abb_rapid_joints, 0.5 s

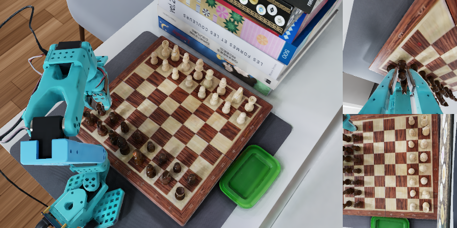R joints -45 -15 34 75 -89, 112 97 57, 0 -3 -100, 68 -73 2, 11. Camera -4 -174 548, 33 30 -89, 66 -75 -1
MoveAbsJ [-44.9,-15.4,33.6,74.8,-89.4], vmax, fine, tool0;
g_MoveTo 10.7;

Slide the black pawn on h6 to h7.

MoveAbsJ [-45.3,-14.8,34.7,71.6,-89.8], vmax, fine, tool0;
g_MoveTo 3.4;
